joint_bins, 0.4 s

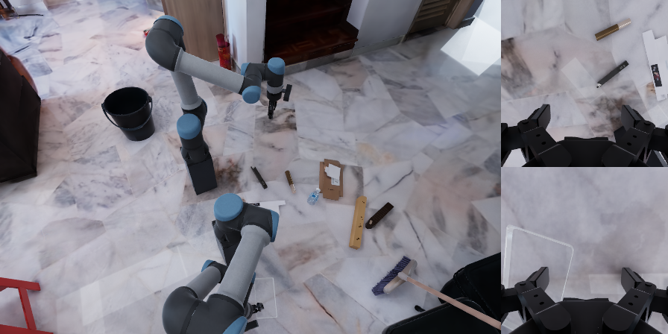R joints -315 -18 141 -204 -78 -38, -49 -556 24, 25 -4 -97, -96 14 -26, 85. L joints -209 -96 120 -114 -86 11, 434 179 496, 4 6 -100, -65 -76 -7, 85. Camera -139 -738 1451, 26 54 -80, 90 -44 0

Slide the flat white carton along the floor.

128 128 128 128 128 128 255 114 178 136 67 137 109 255
